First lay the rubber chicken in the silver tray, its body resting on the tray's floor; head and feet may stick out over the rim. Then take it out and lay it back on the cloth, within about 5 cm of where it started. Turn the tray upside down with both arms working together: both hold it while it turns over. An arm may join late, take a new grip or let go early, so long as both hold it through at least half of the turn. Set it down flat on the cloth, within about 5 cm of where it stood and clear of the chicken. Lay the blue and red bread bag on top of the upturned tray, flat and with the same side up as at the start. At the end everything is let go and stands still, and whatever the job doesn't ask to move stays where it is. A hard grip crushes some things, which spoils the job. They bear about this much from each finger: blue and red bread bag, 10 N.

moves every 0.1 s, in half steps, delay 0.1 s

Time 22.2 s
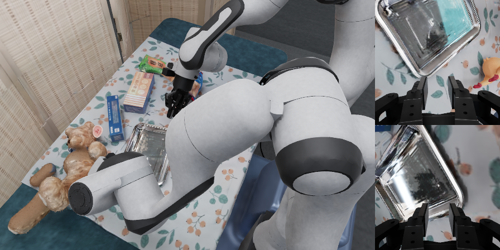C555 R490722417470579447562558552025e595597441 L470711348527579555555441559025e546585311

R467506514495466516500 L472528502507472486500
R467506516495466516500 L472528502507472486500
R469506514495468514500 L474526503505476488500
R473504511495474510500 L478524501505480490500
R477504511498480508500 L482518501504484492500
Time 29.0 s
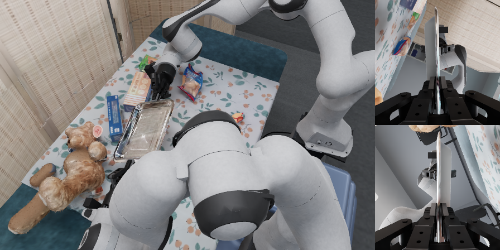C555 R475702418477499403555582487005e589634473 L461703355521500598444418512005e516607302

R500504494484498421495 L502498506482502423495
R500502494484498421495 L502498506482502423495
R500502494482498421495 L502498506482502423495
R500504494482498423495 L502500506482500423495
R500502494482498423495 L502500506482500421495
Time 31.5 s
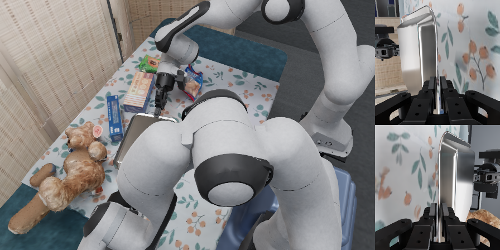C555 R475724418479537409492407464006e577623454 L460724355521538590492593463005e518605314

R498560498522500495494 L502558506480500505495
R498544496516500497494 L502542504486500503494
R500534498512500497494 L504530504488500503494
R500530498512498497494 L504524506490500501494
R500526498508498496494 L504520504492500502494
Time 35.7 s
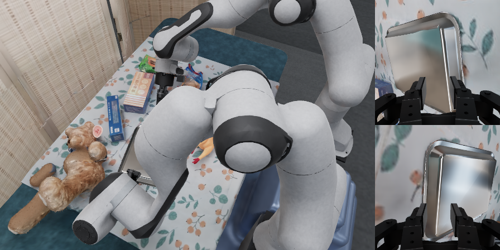C555 R477729426486571431495430429033e578613443 L461729355521567571471574439033e528598324

R518464529521480511500 L514462537499530520500
R521466527521480511500 L518468541497530520500
R522476533521480511500 L523482549497530520500e531484518
R522482535519480511500 L525484553497530520500e529488520
R526480543519482511500 L527488560499530520500
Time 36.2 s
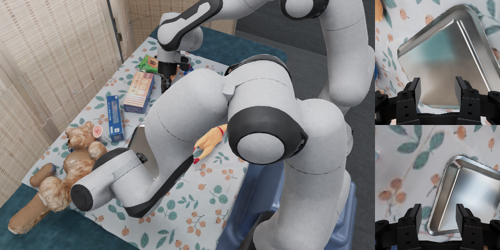C555 R482722435490581443516445418040e584605440 L465722366528573563442565451040e535594326

R529480552519482511500 L527490562499528520500
R524488537514488507500 L518498537499516512500
R524494537512490507500 L516498539497516510500
R528498548516486509500 L520498547499522514500
R528496548514488509500 L517496549499518512500
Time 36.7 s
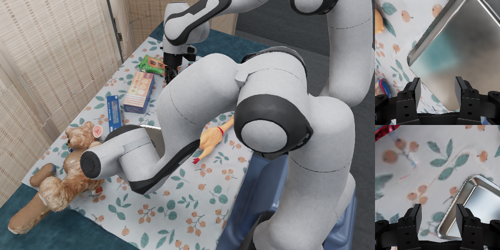C555 R488719446491588454532459415040e589600439 L470721379530577556424555466040e539593330

R530494546512488507500 L519498549497518514500
R529498550516484509500 L520498545499522516500
R526498545514488507500 L518496545499518512500
R530494546514490509500 L519498549499518512500
R529496552516486509500 L518498547499524514500
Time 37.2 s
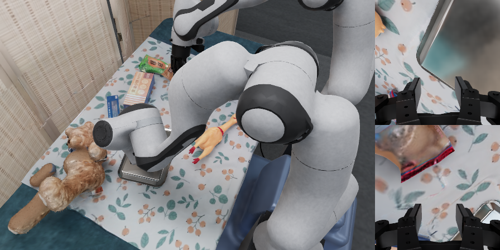C555 R495718459489592463545472415040e594597439 L475720392530581550413544481040e543592333

R528498546514488509500 L516498545497518512500
R529496548512488507500 L519498551497518514500
R527496552516484509500 L517500549499522516500
R528498546514488507500 L518498545499518512500
R530496546514488509500 L518498547499518512500
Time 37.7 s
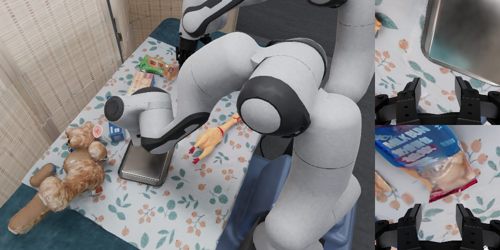C555 R502717473486596474558486419040e598594439 L480720405529585543406533499040e546592337

R529496552515484511500 L518500547499524516500
R528496546514490509500 L516498547499520514500
R529496548514490507500 L517500551497518514500
R525496551516484509500 L515502549497522514500
R526498545514488507500 L514498547499518512500
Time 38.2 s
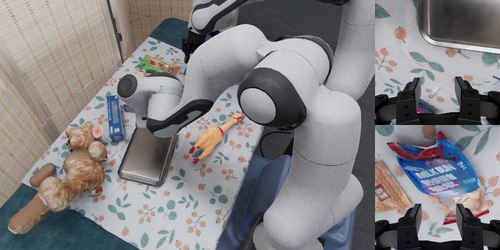C555 R509716486482597484568501426040e602592439 L485719417526589537404521518040e548593341

R531498548512488507500 L517498551499518512500
R527496550515484511500 L518500547499522516500
R526496545514488509500 L516498545499518514500
R517498521506496504500 L519500553499518514500
R498498496 L517502553497524516500
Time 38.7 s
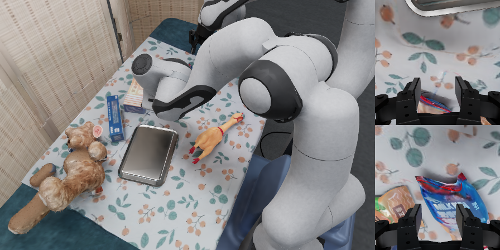C555 R516716498477597493575513435040e606591441 L490719430521592532407509535040e551595346

R494498492 L514498547497518512500
L517498549499518512500
L515498549499524516500
L516496547499518512500
L517500549499516512500
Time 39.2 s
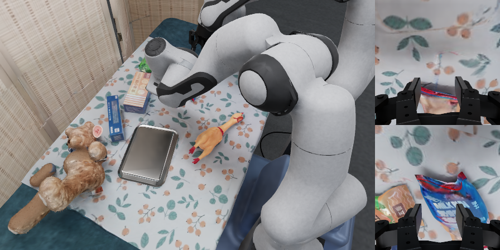C555 R516716498476597493575514435040e606591440 L494718443515595527416498554040e553598351

L510502539499518514500
L514496545499518514500
L514498531500510506500
L503500518500506504500
L501500516500508506500
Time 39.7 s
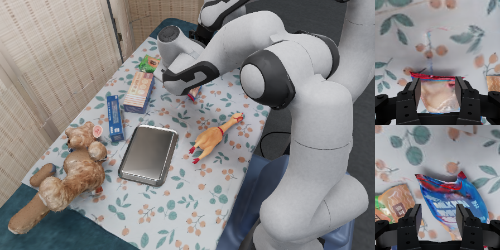C555 R516716498476597493575514435040e606590440 L498719452510596525424491565040e555601356

L509496524500510506500
L511498525500508506500
L503500514500506504500
L503500512500504504500
L507500514500504504500
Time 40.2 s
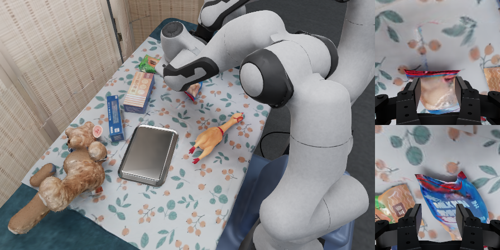C555 R516716498476597493575514435040e606590440 L499718456508597524430488570040e555602358

L507498516500506504500
L503498512
L500498506
hold
hold
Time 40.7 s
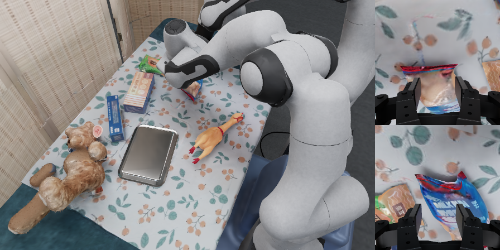C555 R516716498476597493575514435040e606591441 L500718459507597524432487572040e556604359

hold
R509522519500498500500 L496518498500498502500
R518544535500496500500 L494536494
R522558545 L492544492500496502500
R510562533500496500500 L498550498
R501558516 L500550502502496500500
R499558510 L502556502
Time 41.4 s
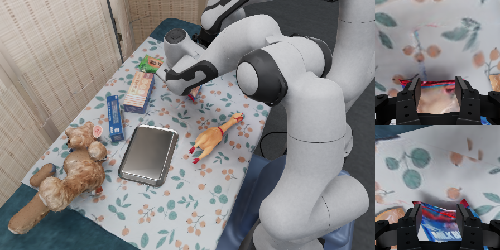C555 R520727505477597493577514438040e602595447 L499728458505597523431487571040e555607362

R501536512 L500534502
R498526506 L502522506
R494524498 L502520506
R494534496 L504532506
R496530500 L502528506
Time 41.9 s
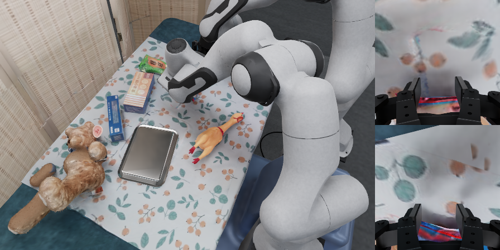C555 R520737505477597493577514438040e598600451 L499737458505597523430487570040e553611365

R496512502 L502510506
R492504498 L506502506
R490506493 L510502509
R489508489 L511504513
R490508491 L507504510
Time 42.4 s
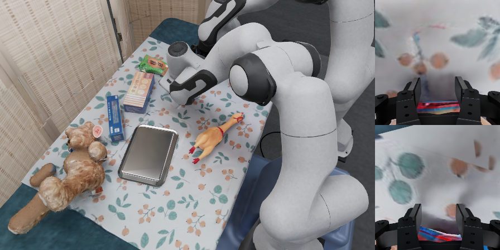C555 R518740504476597493577514438040e597602453 L501740460505597524430487570040e553614367

R492504494 L507502510
R492502494 L510500509
R494502496 L508500508
R496502496 L504500506
R498502496 L500500504
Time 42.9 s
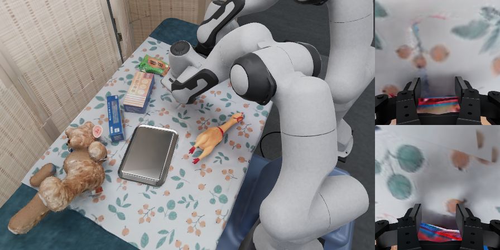C555 R517740503476597493577514438040e596602452 L502741461505597524430487570040e554614368

hold
hold
hold
hold
hold
hold
R498502498 L502500502
R498500498 L504500504
R498500498 L502500504
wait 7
R498500498
R498500496 L504500502
R498480498 L504480502
R498460498 L504460502
R498444496 L504444500
R500444492 L504444498
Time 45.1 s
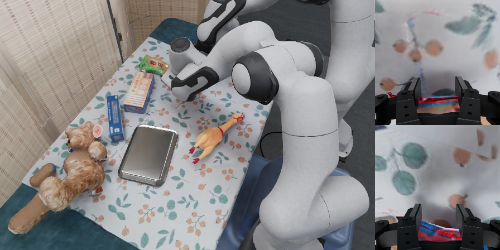C555 R517736503476597493577515438040e597600451 L502736462504597524430486570040e555613367

R500472492 L504472496
R500492494 L506494498
R500502494 L506504498
R498498498
R496496498 L502498502
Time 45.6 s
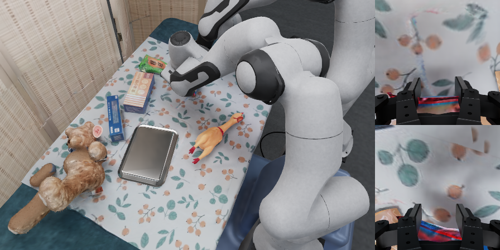C555 R517731502477597493577514438040e599597448 L502731462505597524430486570040e556609365

R496496498
R498496496
R498496496
R486496469 L489498473
R473496442 L477496447
R468494430 L473494434
R471494436 L477492439
R475494443 L483496445
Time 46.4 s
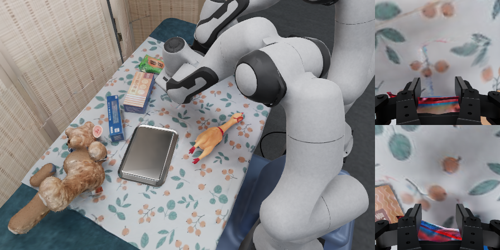C555 R512731492476597493577514438040e598597444 L496731451504597523430486570040e554606361

R475496441 L481500445
R471494436 L477496441
R471494438 L479494441
R473494442 L481496445
R473494438 L481496441
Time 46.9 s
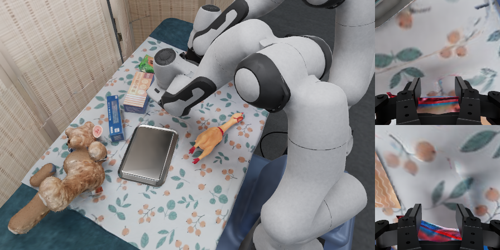C555 R505731477477597492577514438040e596596439 L489730436504597523430486570040e551601355

R473494438 L479496441
R473494440 L481496443
R471496440 L479496443
R471496440 L481496443
R471496440 L481496445
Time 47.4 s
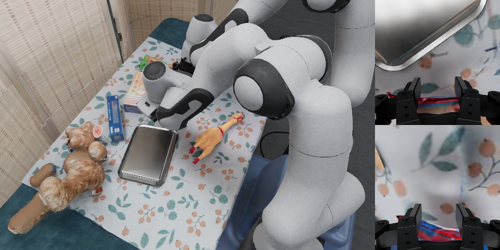C555 R498730461477597492577514438040e593595434 L483730421504597524430486570040e549597348

R469496438 L479496441
R469496440 L479496443
R471496444 L483496445
R471496442 L481494443
R469498442 L481494443
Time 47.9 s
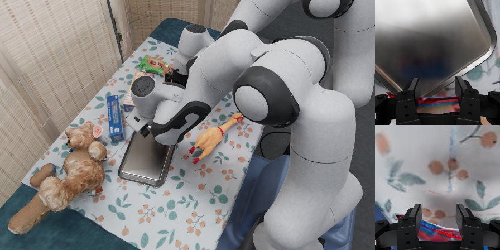C555 R491730445477597492577514438040e590596428 L475730405504597524430486570040e547595343

R469498442 L481496443
R469498440 L481496443
R469496442 L481496445
R469494444 L481496445
R469496440 L481496441
